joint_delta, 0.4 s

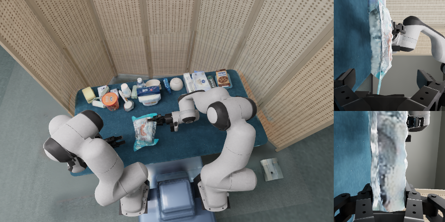R joints -9 33 28 -133 95 111 62, 402 136 131, -8 99 -7, 2 7 100, 36. L joints 29 23 25 -146 -54 77 41, 278 306 148, 27 -96 -4, 1 -4 100, 85. Camera -96 45 1225, 47 -2 -88, -5 -100 0

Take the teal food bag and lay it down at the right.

R399444398463319404524465 L539511523551551448487499
